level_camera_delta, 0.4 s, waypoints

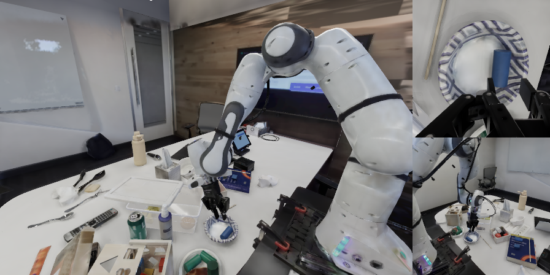R 80 562 557, 34 92 -20, 74 -39 -55, 36. Camera 654, 1 34 94, 100 -3 0

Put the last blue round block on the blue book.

R517558486494513500499
